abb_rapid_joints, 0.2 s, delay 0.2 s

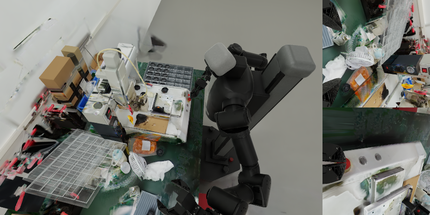R joints 66 -17 -22 -146 23 -11 56, 175 -171 148, 41 61 -68, 91 -20 36, 0. L joints 35 39 80 -119 15 49 -91, 270 557 366, 71 -40 -58, -49 -87 -1, 92. Camera 259 670 1201, 11 -55 -83, -98 -19 0
T_ROB_R: MoveAbsJ [65.6,-17.0,-22.4,-145.9,23.4,-11.0,56.2], vmax, fine, tool0;
T_ROB_R: g_MoveTo 0.0;
T_ROB_L: MoveAbsJ [34.5,38.5,79.7,-119.2,14.8,49.2,-90.6], vmax, fine, tool0;
T_ROB_L: g_MoveTo 92.4;

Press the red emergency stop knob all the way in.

T_ROB_R: MoveAbsJ [65.8,-20.4,-21.5,-145.4,22.9,-9.1,53.3], vmax, fine, tool0;
T_ROB_R: g_MoveTo 0.4;
